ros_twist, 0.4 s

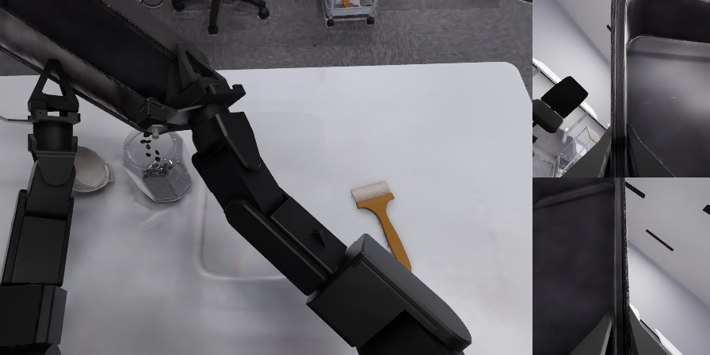R 584 91 351, 81 46 35, 12 -73 68, 12. L 625 328 273, 87 3 49, -36 -64 68, 12. Camera 212 -64 720, 46 6 -89, 7 -100 -3

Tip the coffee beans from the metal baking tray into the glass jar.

right_twist: {linear: {x: -0.032, y: 0.006, z: 0.002}, angular: {x: -0.03, y: -0.18, z: -0.01}}
right_gripper: {position: 0.000}
left_twist: {linear: {x: -0.020, y: 0.003, z: 0.004}, angular: {x: -0.04, y: -0.18, z: 0.00}}
left_gripper: {position: 0.000}
